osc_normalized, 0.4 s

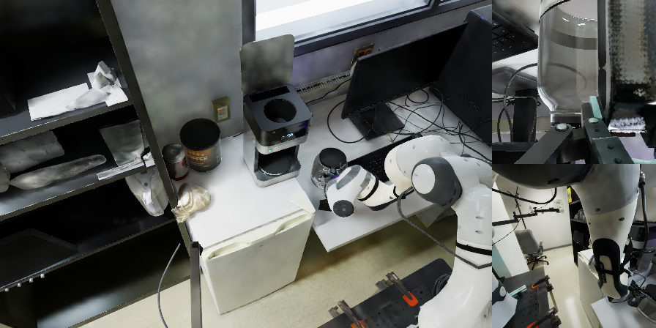R 678 -169 25, 68 -46 -57, 56 83 -1, 31. Camera 78 532 1267, 53 -26 -81, -44 -90 0

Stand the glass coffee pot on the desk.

[0.006, -0.004, 0.003, 0.002, -0.003, 0.003, -0.28]
